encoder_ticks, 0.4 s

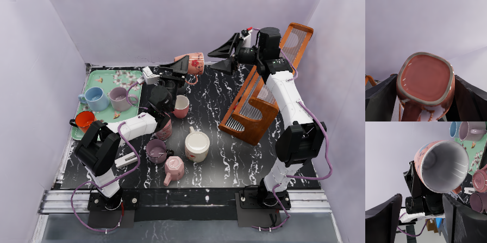R joints 8 101 101 -20 -57 68, 417 -89 374, 40 89 -20, 2 -23 -97, 58. L joints -39 99 62 55 -29 -71, 437 21 336, 95 -14 27, -29 -11 95, 73. Camera -179 20 953, 50 1 -86, 0 -100 -1
2137,3193,3192,1822,1398,2821,58,1610,3178,2752,2676,1723,1238,73

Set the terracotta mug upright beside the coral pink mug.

2148,3218,3178,1910,1381,2902,58,1617,3131,2721,2732,1687,1182,31
